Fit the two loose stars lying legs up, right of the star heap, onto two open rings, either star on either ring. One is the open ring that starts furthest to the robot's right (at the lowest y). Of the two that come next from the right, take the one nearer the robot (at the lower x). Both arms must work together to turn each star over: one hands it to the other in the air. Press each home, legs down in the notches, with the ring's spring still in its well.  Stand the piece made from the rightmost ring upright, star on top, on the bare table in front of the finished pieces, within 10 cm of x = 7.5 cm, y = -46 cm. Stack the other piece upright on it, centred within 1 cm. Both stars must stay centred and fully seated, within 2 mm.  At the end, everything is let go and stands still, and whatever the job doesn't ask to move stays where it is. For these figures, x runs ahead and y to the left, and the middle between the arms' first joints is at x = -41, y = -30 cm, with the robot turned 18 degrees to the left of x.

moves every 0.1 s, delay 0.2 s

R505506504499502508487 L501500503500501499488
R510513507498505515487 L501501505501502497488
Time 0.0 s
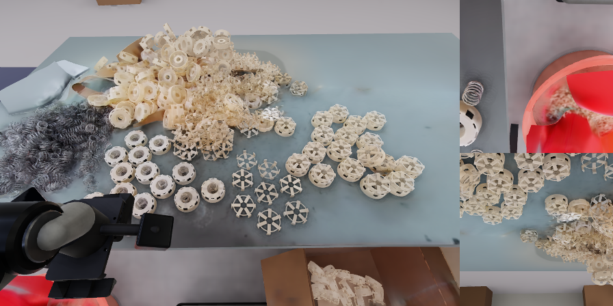C556 R563545262500583556400500500089e603541176 L454597266499600496502496400089e400507215

R518519512498509524493 L501502509501503495493
R519523515497511530500 L500503510500503495500
R519524517496513532500 L498504511501503495500e502493499
R517521517496513532500e489528497 L501503511501504494500e502492500
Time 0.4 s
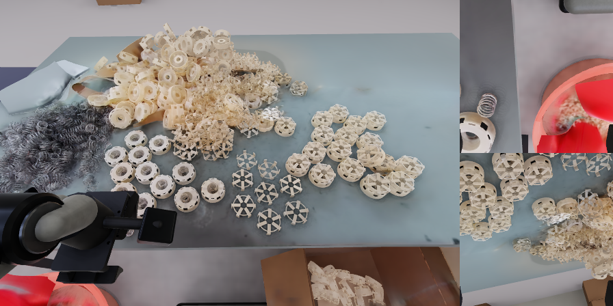C556 R567550266482582554404474507075e601546173 L456596269504600497497497400076e400507215

R514520518496513532500e489529500 L501501513502504494500
R514515520497515531500 L503499515502504494500
R511513521496515531500 L502501513502504494500
R509517520494514531500 L502504511501504494500
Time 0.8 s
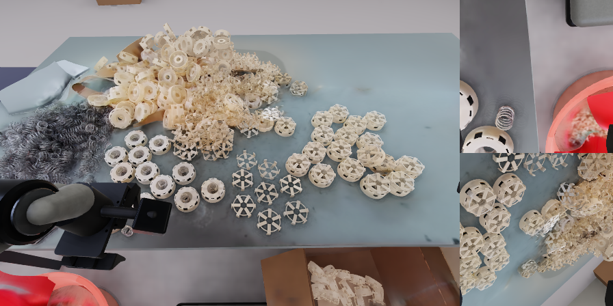C556 R573560272455571554429435526075e597556171 L456596273512599498491499400076e400506215

R507517521494515531500e488521502 L502505510500504493500
R505515522494515530500e486523503 L501504511501503494500
R502512523494516531500 L503504510501504494500
R501510525493516530500 L505504510500504493500
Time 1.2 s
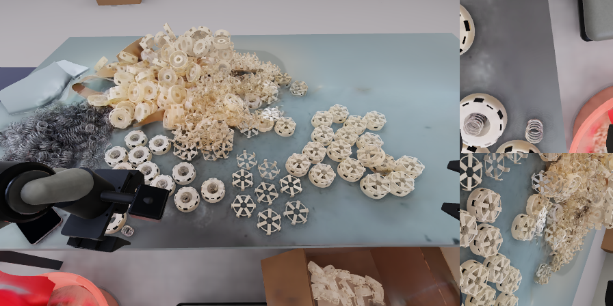C556 R576568280439552559470415544075e594562171 L457596279520598499485502401076e400507216

R496513525491516529500 L503504511500504493500
R494513527491516529500 L503504511501504493500
R488511528490516528500 L504504509500504494500
R485510530488516528500 L504504509500504494500
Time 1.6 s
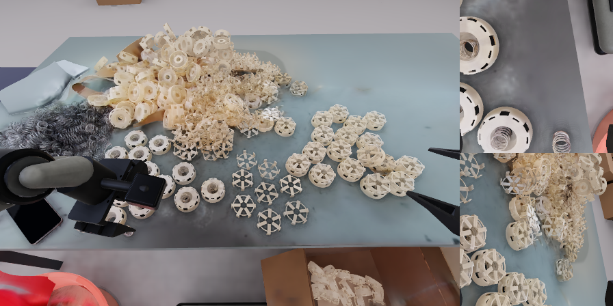C556 R576575291436533569519419556075e589569172 L459596285529596500479506402076e400509217

R479508532487516526500e487516512 L505503510500505493500
R476509534485516525500e488515517 L504504510500505493500
R469507536483516524500 L503505509500504494500
R465506538481516522500 L504505508500504494500
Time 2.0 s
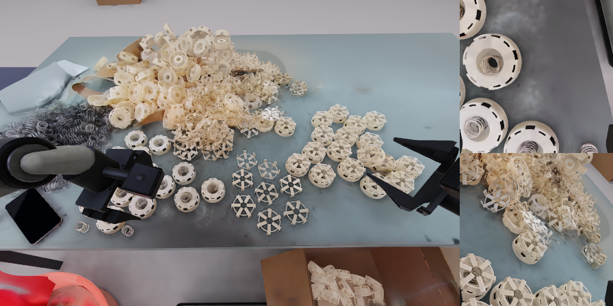C556 R569581303443524578560448560075e585574176 L461596290537593500473510404076e400512219

R456505539479514518500 L505504509500504493500
R453505541477514516500 L504504509500505493500
R449506539476510510500 L504504509500505493500
R449507538476508505500 L504505509500504494500
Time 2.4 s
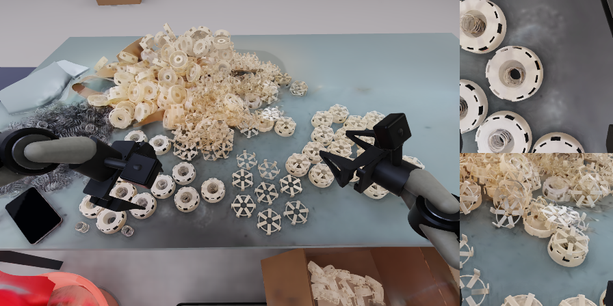C556 R553589317452534581584489554075e580578191 L462597295545589499468515406076e401516222

R451516532475503497500 L505504509500504494500
R448521527475498492500 L505504509500505493500
R456530518477492484500 L505504510500505493500
R461535513480488479500 L504505509500504493500
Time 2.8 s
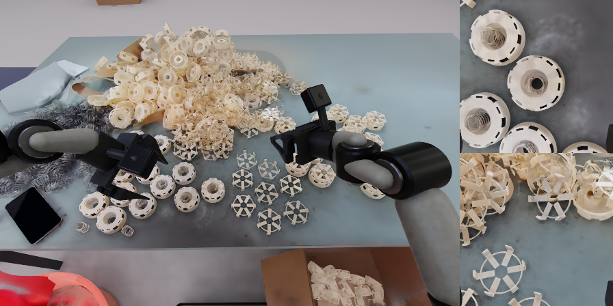C556 R531599329456562565587512547075e571576218 L464597300552585497464520409076e402521225

R473537506485487480500 L505504507500504494500
R482534503490489483500 L504504506499504495500
R492524503496493490500 L504504504499503496500
R498519502499497495500 L503504502499502497500
